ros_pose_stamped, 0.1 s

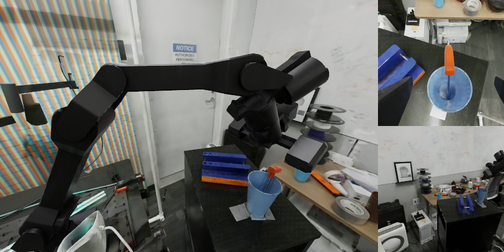R 524 -161 246, 62 4 -78, 6 -100 0, 86. Camera 200 -313 453, 43 80 -42, 88 -48 -1
pose: {position: {x: 0.5244, y: -0.1614, z: 0.2462}, orientation: {x: -0.943, y: -0.027, z: -0.331, w: 0.011}}
gripper: {position: 0.0859}

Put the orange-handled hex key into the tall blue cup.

finished: true
